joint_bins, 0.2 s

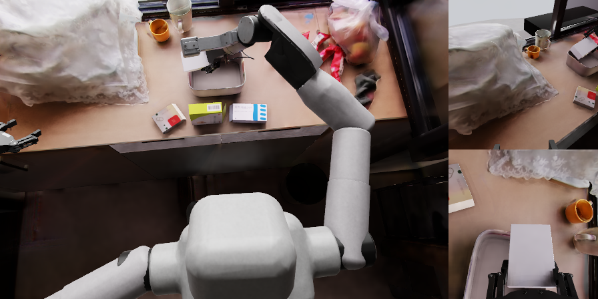R joints 88 17 -73 -62 15 29 66, 585 49 134, 28 52 -81, 93 8 37, 59. L joints -72 113 62 -87 -64 31 -67, 365 527 223, 70 -40 -59, -49 -87 1, 70. Camera 75 34 906, 26 -3 -97, -10 -99 0

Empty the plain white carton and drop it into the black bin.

134 117 122 142 124 122 133 203 128 128 128 128 128 128 128 255
